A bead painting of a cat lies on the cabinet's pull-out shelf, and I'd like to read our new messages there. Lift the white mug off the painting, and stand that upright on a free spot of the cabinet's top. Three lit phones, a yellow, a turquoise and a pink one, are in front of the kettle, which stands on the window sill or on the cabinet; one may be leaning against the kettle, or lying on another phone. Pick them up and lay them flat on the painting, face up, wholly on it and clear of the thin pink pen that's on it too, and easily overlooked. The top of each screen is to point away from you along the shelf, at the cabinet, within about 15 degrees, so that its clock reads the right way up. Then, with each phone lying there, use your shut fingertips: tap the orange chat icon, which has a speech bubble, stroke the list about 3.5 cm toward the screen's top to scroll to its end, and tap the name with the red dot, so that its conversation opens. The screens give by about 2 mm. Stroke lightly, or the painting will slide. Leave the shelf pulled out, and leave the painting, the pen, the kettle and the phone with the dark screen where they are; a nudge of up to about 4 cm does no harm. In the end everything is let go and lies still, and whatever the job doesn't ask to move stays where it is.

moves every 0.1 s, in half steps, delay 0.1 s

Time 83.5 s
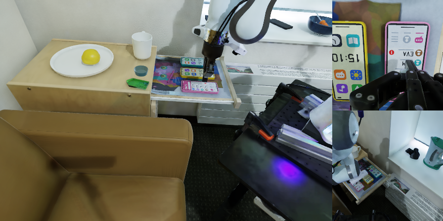C546 R550621412500600498493498400000e599458387

R498506502
R498506502
R498506500
R498506500
R505516505
R511526508
R512540510
R508550511
R499550508
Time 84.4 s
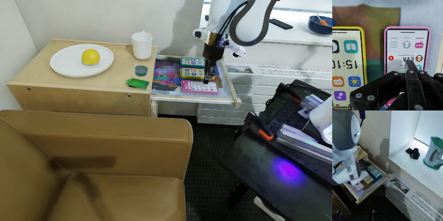C546 R551624412501600496492496400000e598460389

R493546505
R488532504
R491520505
R493520505
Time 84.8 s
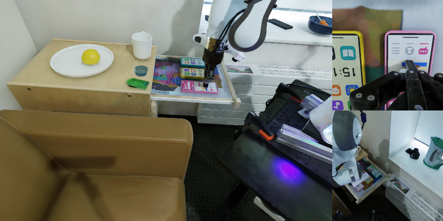C546 R552628412501600496492496400000e596463391

R493520505
R493520505
R493520505
R493520505
R493520505
R493500505
R491480505
R491466505
R491452505
R491448532
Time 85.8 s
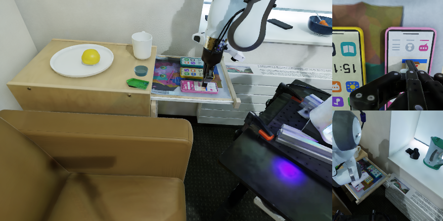C546 R550627412500600496493496400000e596463390

R493448558
R490458582
R486470595
R483482586
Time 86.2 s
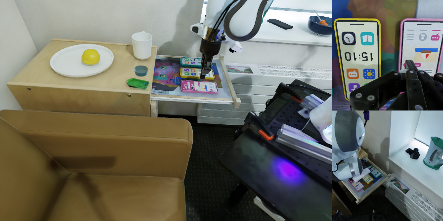C546 R548621420499600497493497400000e600461391

R479494584
R474506583
R475514575
R476524568
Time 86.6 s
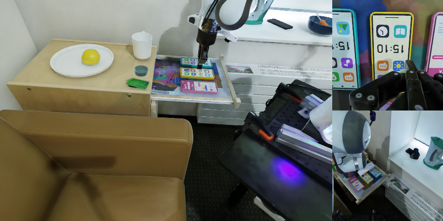C546 R546618433500600498493498400000e602462394

R479534562
R484540541
R490544524
R493546509
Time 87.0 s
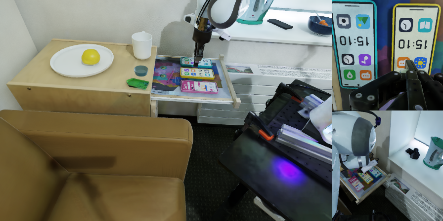C546 R543622441499600498493498400000e602468399

R497546507
R499542508
R500538510
R498526510
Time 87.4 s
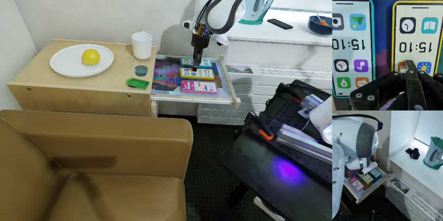C546 R543628441500600495492495400000e600472402

R498518510
R500518512
R502518512
R502518512
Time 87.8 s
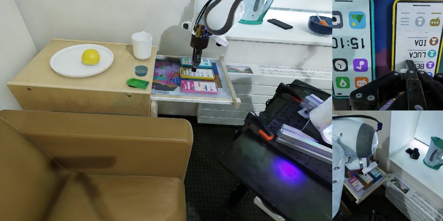C546 R542628441500600496493496400000e600473402

R504518512
R504498512
R504480512
R511468508
R519458503
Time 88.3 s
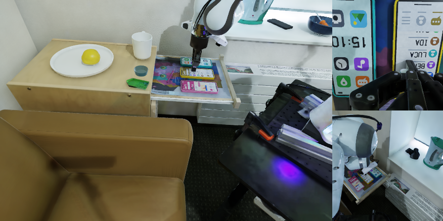C546 R542628442500600496493496400000e599473402

R536462495
R552470482
R563480472
R566484470
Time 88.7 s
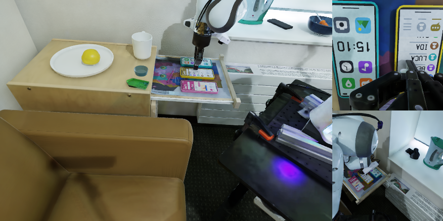C546 R545626442500600496492496400000e601471401

R551498478
R534508485
R519514491
R509522495
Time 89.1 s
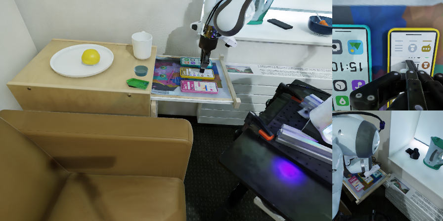C546 R552628439501600496492496400000e603470401

R505518495
R505518495
R507518495
R509518495
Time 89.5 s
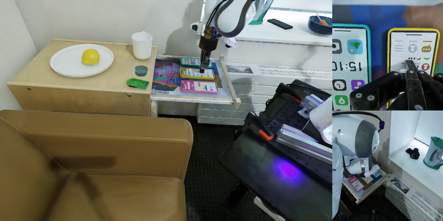C546 R551628439500600497493497400000e602470401

R509518495
R509518495
R497518496
R485518496
R473518498
R464518500
R460518500
